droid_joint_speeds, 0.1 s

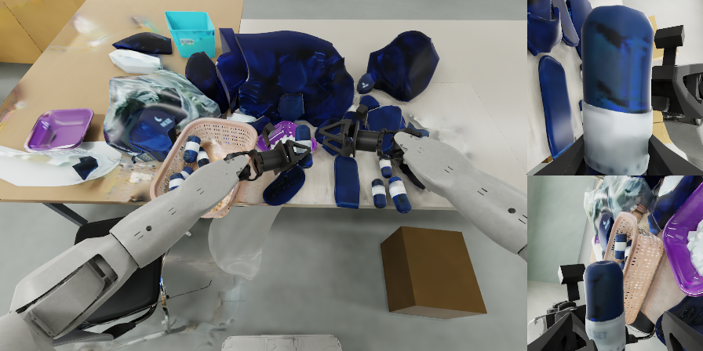R joints -35 -44 52 77 -110 -39 20, 668 -120 214, 36 91 -23, 20 -31 -93, 70. L joints 34 32 -58 -82 110 26 10, 624 -58 194, 36 -91 -19, -21 -28 94, 39. Torso joints -224. Base. Head 0 57. Camera 158 60 799, 54 0 -84, -1 -100 -1

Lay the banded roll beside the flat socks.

[-0.12, 0.30, 0.14, -0.14, 0.22, 0.00, 0.14, 0.32, 0.00, 0.00, 0.00, 0.00, 0.00, 0.00, 0.00, 0.72, 0.000, 0.000, 0.000, 0.00, 0.00, 0.00]
